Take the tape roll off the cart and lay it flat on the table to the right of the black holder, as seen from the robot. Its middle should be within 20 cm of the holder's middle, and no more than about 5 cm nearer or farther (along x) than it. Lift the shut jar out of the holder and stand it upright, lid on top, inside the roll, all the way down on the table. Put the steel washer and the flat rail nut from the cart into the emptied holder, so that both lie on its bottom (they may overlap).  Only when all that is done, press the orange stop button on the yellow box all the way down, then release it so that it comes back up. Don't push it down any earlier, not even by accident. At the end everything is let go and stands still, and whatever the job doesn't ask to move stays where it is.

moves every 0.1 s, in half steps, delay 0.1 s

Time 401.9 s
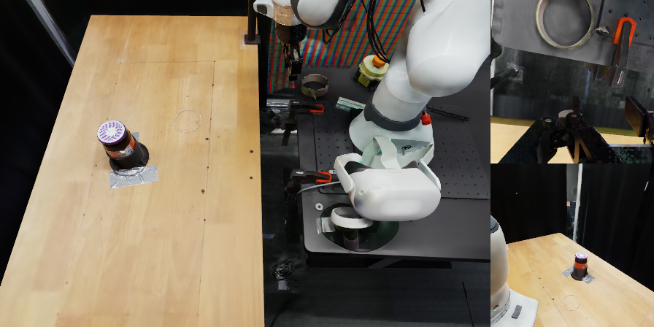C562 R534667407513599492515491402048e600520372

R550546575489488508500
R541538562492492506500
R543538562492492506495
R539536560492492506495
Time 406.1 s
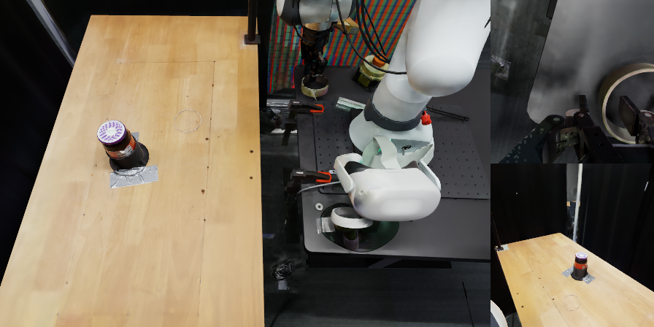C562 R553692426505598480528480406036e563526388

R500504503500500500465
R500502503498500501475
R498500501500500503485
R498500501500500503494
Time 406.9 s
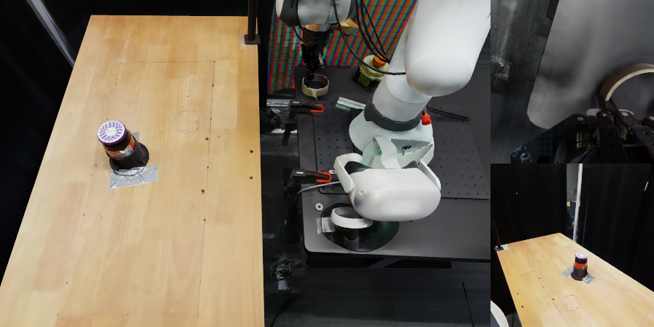C562 R553693426505598481528480406003e563526389

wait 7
R494464499
R492426499
R464414484501512502497
R434414457500524507497e660456454
R413422435500532510497
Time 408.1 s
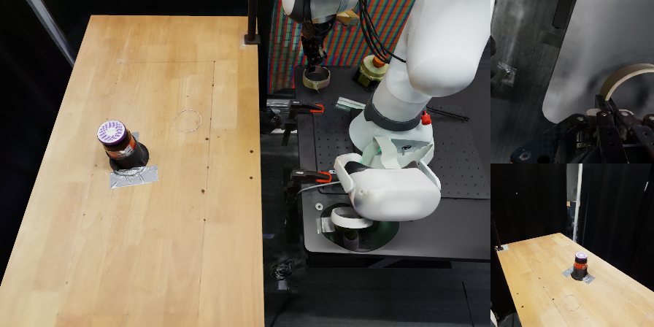C562 R553687430508598484527482406003e570524387

R433444435499524508497
R434458437499524506497
R433466440501526502497
R423468440503530500497
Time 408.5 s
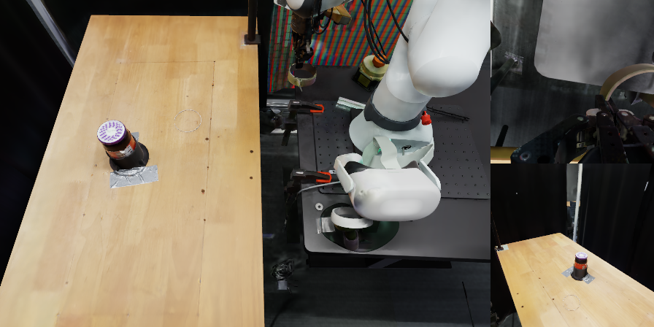C562 R541679425502599485515485402003e583521382

R436474447502524499497
R433478453503522500497
R429480461503524500497
R416478463506528501497
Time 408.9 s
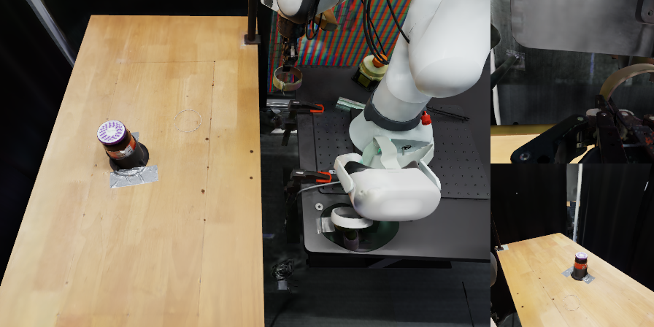C562 R531676418500599487504487401003e584520380

R426482470504522499497
R421488474503516500497
R418494476502510499497
R410498479500506497497
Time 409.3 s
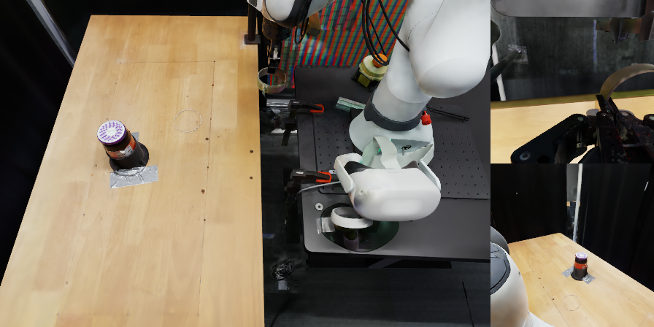C562 R519673414497599489495488401003e582520378

R425502483499504496497
R421508484499504496497
R419510485498504494497
R410510482498504494497
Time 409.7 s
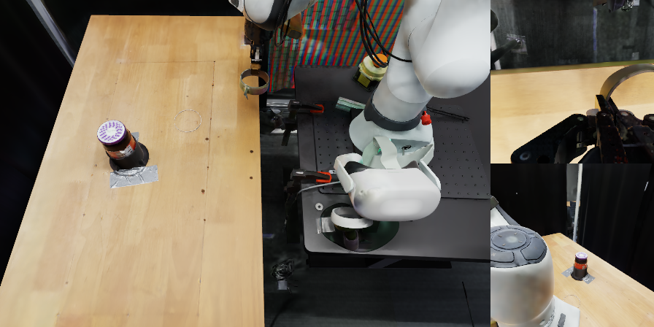C562 R507673412496599490495489401003e574521378

R425510483497502492497
R423510482497502492497
R418510483497504492497
R409510480497504492497
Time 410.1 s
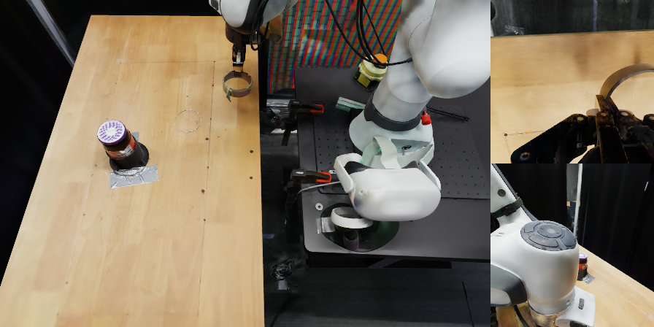C562 R495674411496599490495490401003e565523376

R423508482498504494497
R420510482498504494497
R417510482497504492497
R409508480495504494497
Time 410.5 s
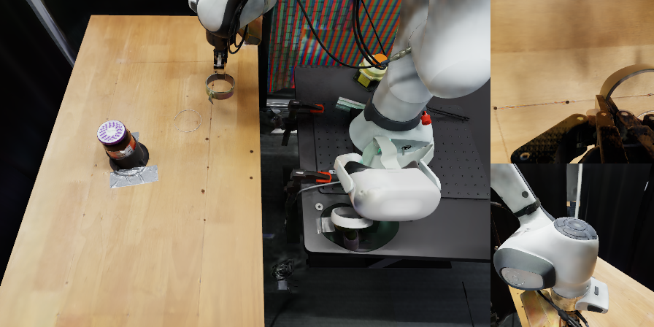C562 R483674409496599490495490401003e557526375

R423506482496504495497
R420508482496504495497
R417508482498504494497
R406508480495504494497
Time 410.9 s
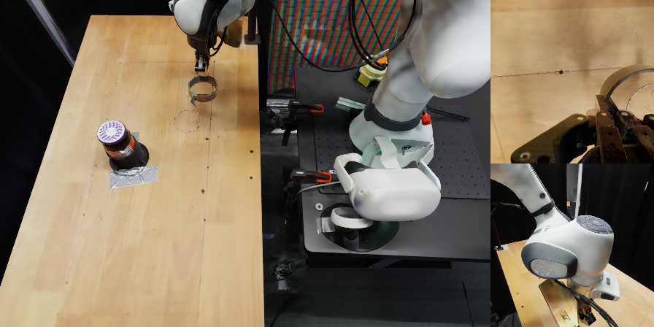C562 R471675408496599490495490401003e549530374

R420506482496504495497e451532504
R417508482496504495497
R415508483498504494497
R408506486497504492497
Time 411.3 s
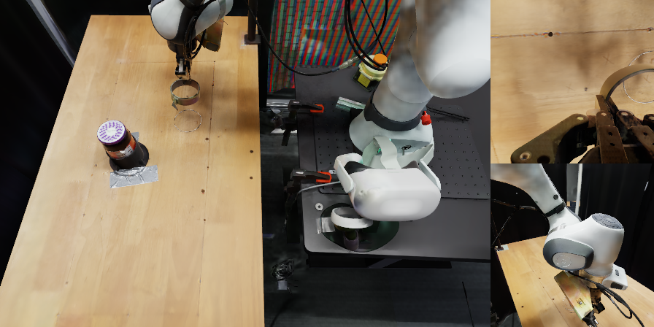C562 R458676405496599490495490401003e542535373

R424504491497504492497
R421506494498504494497
R418508493500502493497
R408510490500502493497
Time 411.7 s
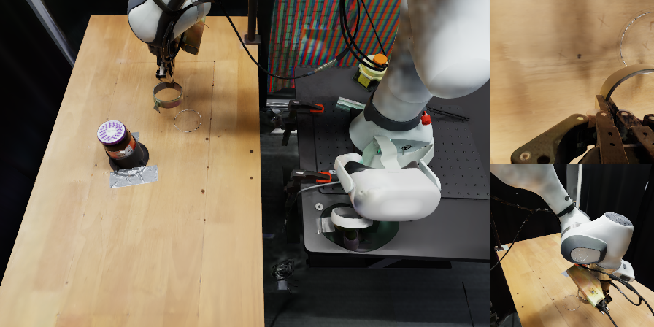C562 R447677403496599489494489401003e536540373

R430508492500502493497
R438522496500504493497
R448532501500504493497
R454534502500504493497
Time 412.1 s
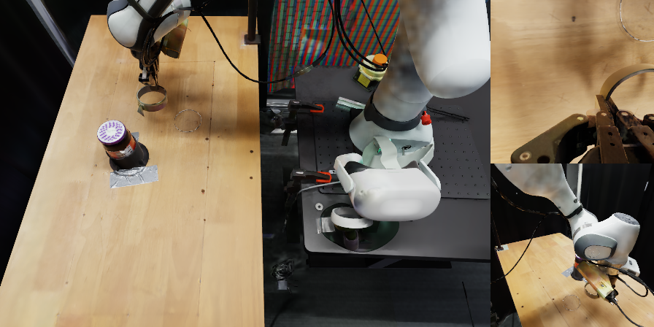C562 R436679402496599489495489401003e529546373

R464526502498504494497
R471524501498504494497
R477520499498504494497
R480518500498504494497
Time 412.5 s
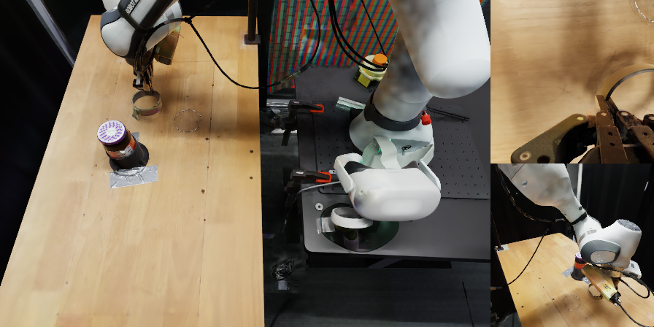C562 R431684402497599490495490401003e525552373

R483514497496504495497
R485512496496504495497
R488508497496504495497
R490508497496504495497
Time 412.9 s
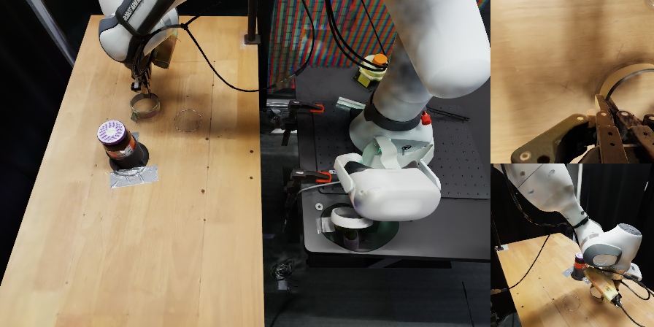C562 R429688402497599490495490401003e522555374

R492508496496504495497
R494508495496504495497
R495504494496504495497
R495502494498504497497
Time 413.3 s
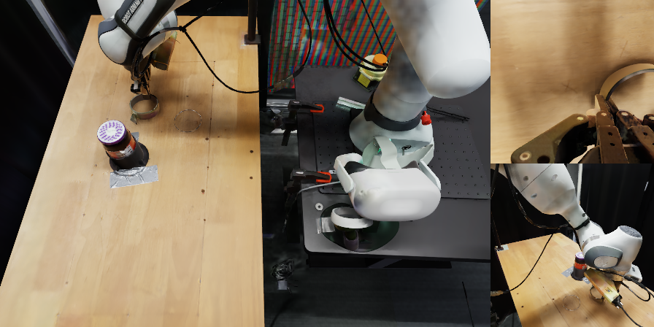C562 R428689403497599490495490401003e521557374

R496502495498504497497
R498502494498504497497
R498502494498504497497
R498502494498504497497
R498502494
R499502496
R499502496
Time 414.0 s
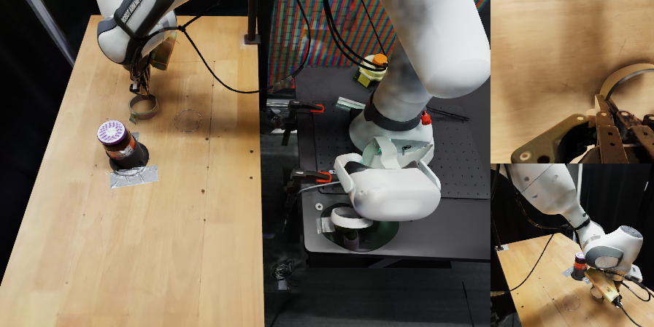C562 R428689402497599489493489401003e521557375

R500502497
hold
hold
hold
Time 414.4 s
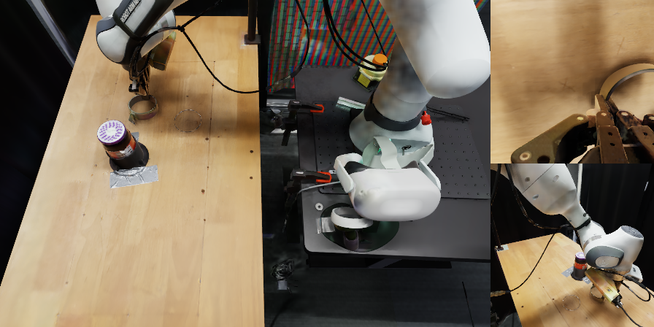C562 R427689402498599489493488401003e521558375

hold
R503502500500500497523
R503502500500500497523
R503502500500500500521
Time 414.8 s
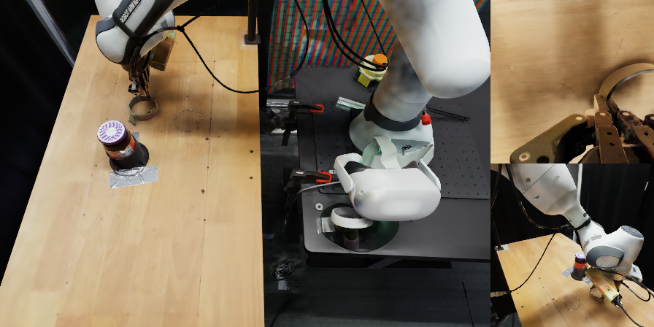C562 R428690402499599488493488401010e521558375

R501496504501500502512
R498490507
R498490507
R499490506
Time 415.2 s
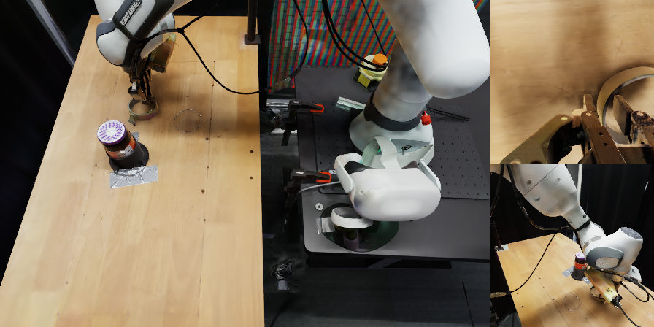C562 R428691401499599488492488401027e520559375

R500492503
R501492502
R502494499
R503496500
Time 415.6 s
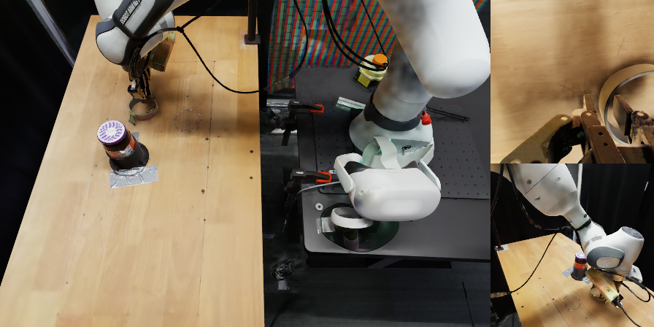C562 R427690402499599488492488401027e521558375

R504498499
R506468501
R505436504
R506396495504500499523
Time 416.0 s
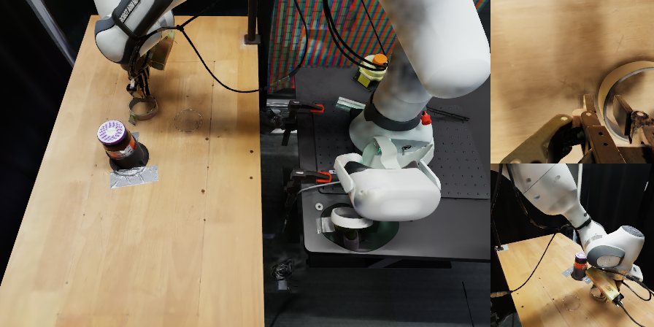C562 R427688402498599489493489401027e521557375

R513368483506500495523
R518354467510500493540
R518352454511502492531
R519366431512502493540
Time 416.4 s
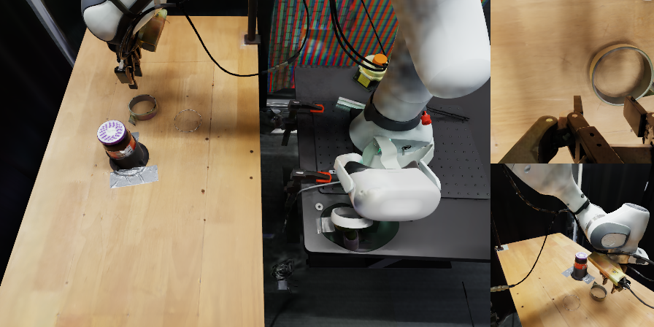C562 R425670402497600493494493400052e527549372

R519384414512502493531
R518422403507502492522
R518456400504502492513
R516480407502502493500
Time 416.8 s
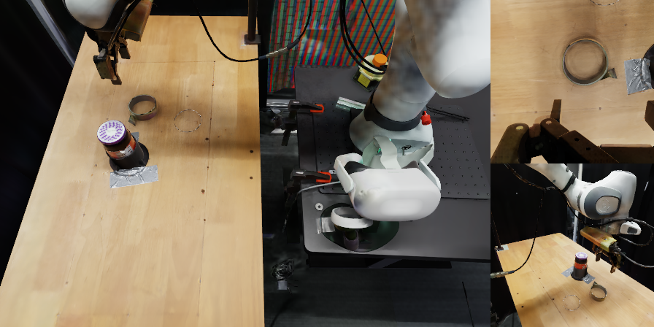C562 R424652390498600499494499400086e534541366

R514498411501502494500
R512506409501502494500
R511506407
R508506410
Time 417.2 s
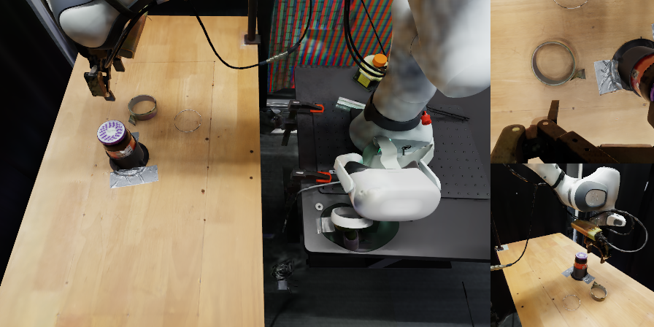C562 R424650376499600500494500400088e536540362

R507506415
R507506428
R505506442
R504506455
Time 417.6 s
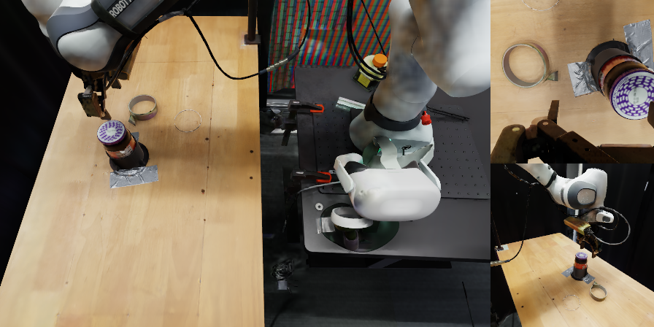C562 R424651363499600500494500400088e536540358

R503506463
R502506469
R501506472e494506499
R500506473e493506500
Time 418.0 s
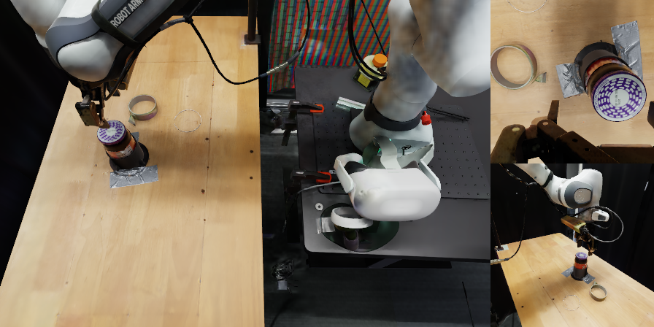C562 R424651358499600500494500400088e536540357

R498504474
R498504477
R496502481
R495502486
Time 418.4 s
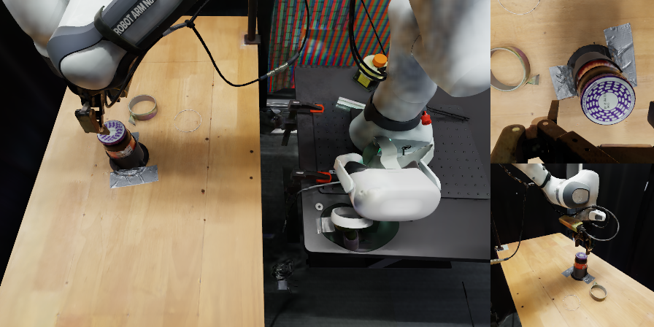C562 R425651355500600500494500400088e536540357

R493500490
R492500493
R494500495
R494502495
R495502494
R496502495
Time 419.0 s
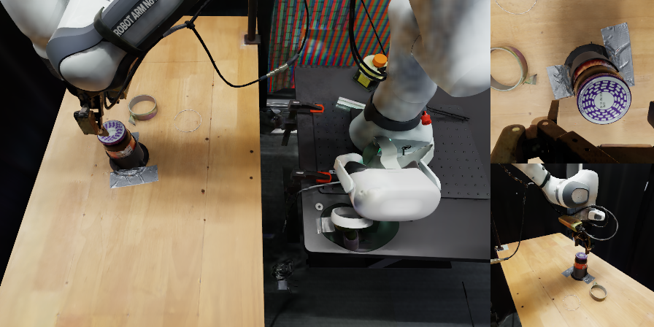C562 R425651354499600500493500400088e536540356

R496504498
R498506501
R498506501
R498504501
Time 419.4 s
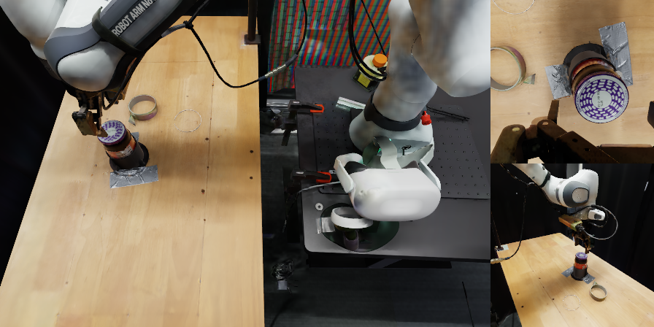C562 R424651353500600500493500400088e536540356

hold
hold
hold
hold
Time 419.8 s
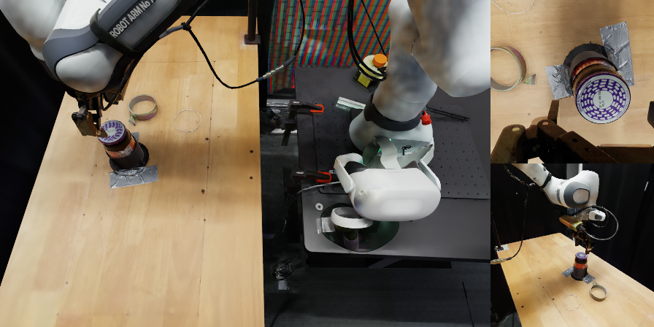C562 R424652354501600500493500400088e535541356

hold
R495522494
R489544488
R487560489
R483568490
R481568494
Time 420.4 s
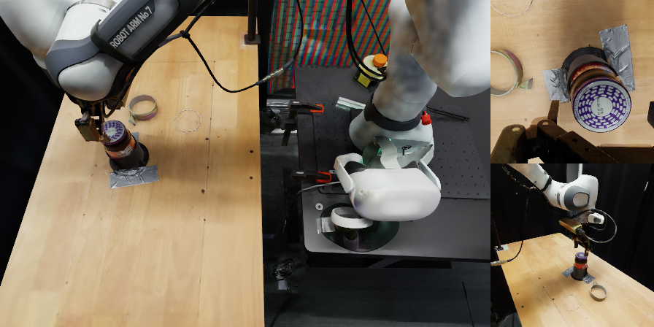C562 R424656353503600500493501400088e533543356

R482560496498502507500
R485546496496502505500
R486536495495502506500
R486528495495502506500
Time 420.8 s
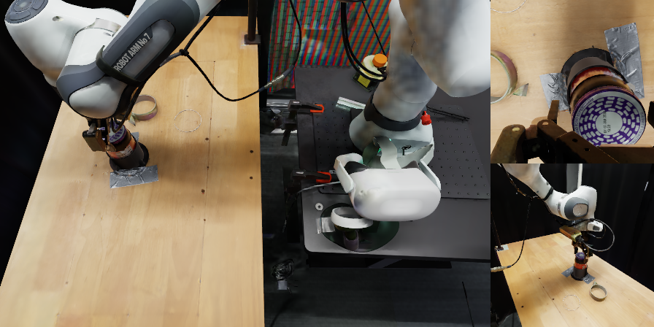C562 R424665353503600502494502400088e530547355

R485524493495502506500
R488522494495502506500
R487520492495502506500
R488520494495502506500
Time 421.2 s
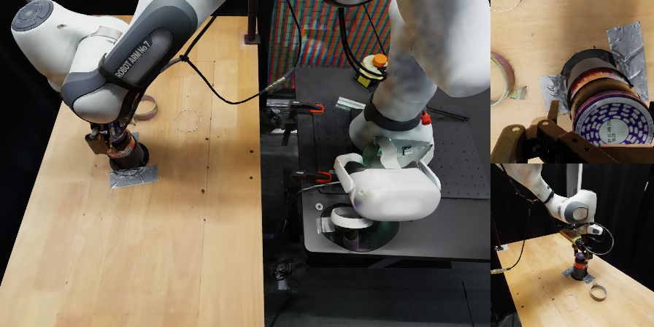C562 R424669353503600501493502400088e529548355

R488520494495502506500
R488518494495502506500
R488512494495502506500
R488508494495502506500
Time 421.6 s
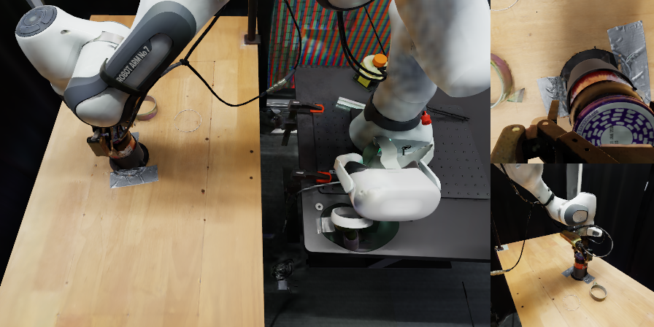C562 R424671353503600501493502400088e528549355

R488504494495500506500
R488502494496500505500
R492502496
R496504498
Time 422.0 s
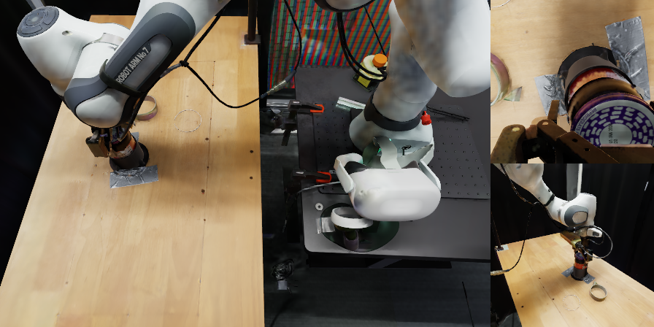C562 R423671352501600500492500400088e528550355

hold
hold
hold
hold
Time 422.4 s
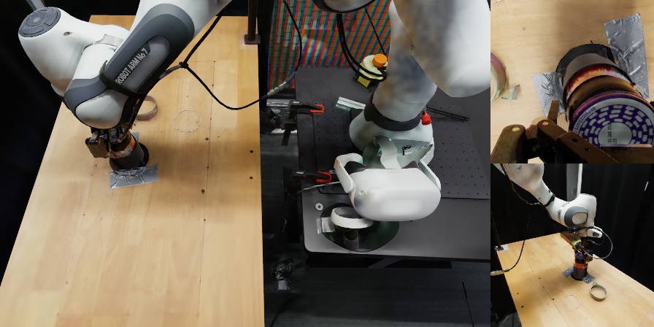C562 R422672352501600499492500400088e527550354

hold
hold
R503498500500500500460
R503498500500500500460
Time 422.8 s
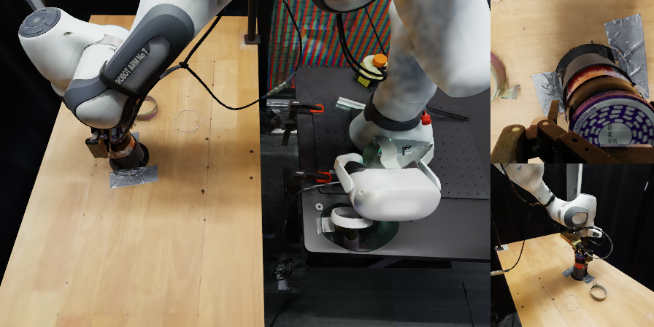C562 R422672352501600499493500400086e527550354

R503498500500500500460
R503498500500500500460
R503498500500500500460
R503498500500500500460
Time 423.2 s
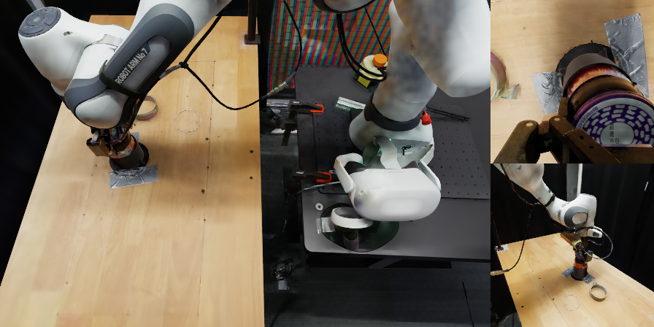C562 R422672352500600499493499400073e527550354

R503498500500500500460
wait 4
R503466500
R503434500
R503398500
R504366499
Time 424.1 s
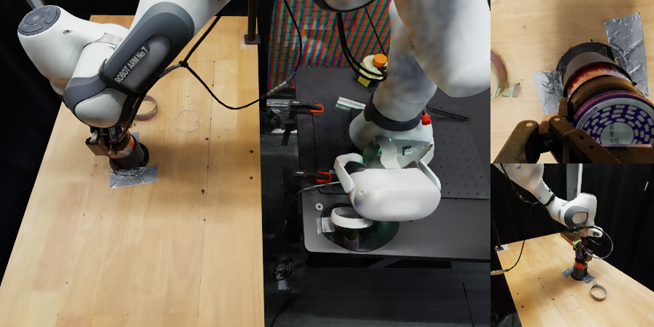C562 R422670352500600499493499400073e528549355

R509362523506500498490
R513370548513500498490
R516410575520500497490
R518448596525502497490
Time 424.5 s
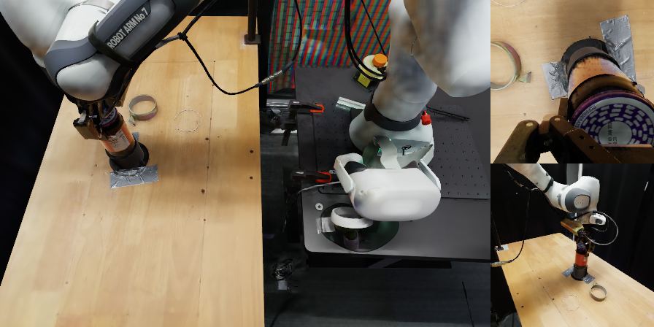C562 R422654354499600500493500400072e533543356

R521478609526502495490
R524492607526504495490
R523494602528502497490
R518490599528502497490
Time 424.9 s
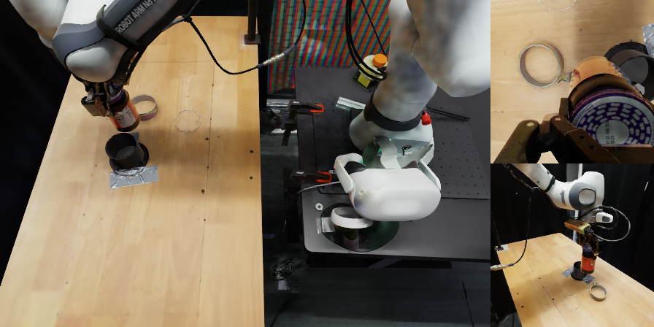C562 R425653370501599511494511401072e535541358

R513496595527502500490
R508504588524502502490
R504508579522502503490
R500520557517502503490
